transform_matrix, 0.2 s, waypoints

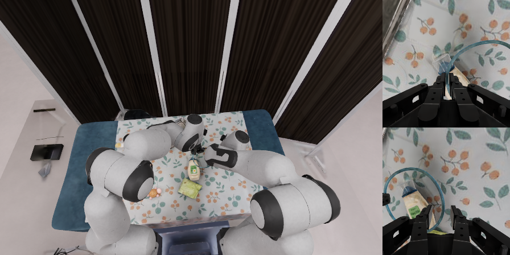R 401 -162 135, 12 27 -96, -42 -86 -29, 30. L 461 -45 125, 0 1 -100, -43 -90 -1, 6. Camera -91 -13 1201, 56 -2 -83, -4 -100 -1
right matrix: 0.900 -0.418 0.121 0.401 -0.435 -0.860 0.265 -0.162 -0.007 -0.291 -0.957 0.135; gripper: 0.030
left matrix: 0.902 -0.431 -0.002 0.461 -0.431 -0.902 0.007 -0.045 -0.004 -0.005 -1.000 0.125; gripper: 0.006

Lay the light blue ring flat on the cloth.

right matrix: 0.906 -0.406 0.119 0.402 -0.423 -0.869 0.255 -0.161 0.000 -0.282 -0.960 0.117
left matrix: 0.904 -0.428 -0.004 0.461 -0.428 -0.904 0.007 -0.045 -0.007 -0.005 -1.000 0.125; gripper: 0.000
